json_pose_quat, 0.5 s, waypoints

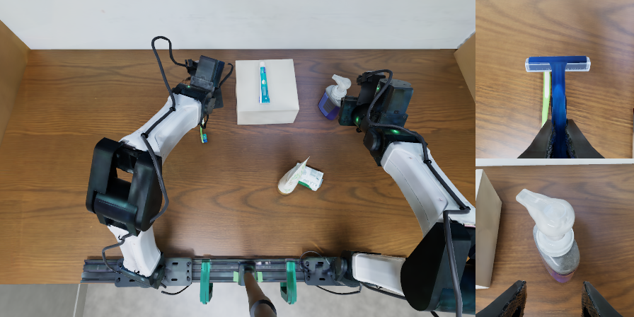R 435 -279 176, 76 -2 -64, -3 -100 0, 38. L 494 130 113, 59 11 -80, 17 -98 -1, 10. Camera 62 31 792, 32 0 -95, 0 -100 0
{"right": {"position": [0.435, -0.279, 0.176], "rotation": [0.006, 0.907, -0.012, 0.421], "gripper": 0.038}, "left": {"position": [0.494, 0.130, 0.113], "rotation": [0.032, -0.945, -0.082, -0.315], "gripper": 0.010}}

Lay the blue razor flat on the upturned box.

{"left": {"position": [0.513, 0.034, 0.148], "rotation": [0.014, -0.946, -0.034, -0.322], "gripper": 0.000}}
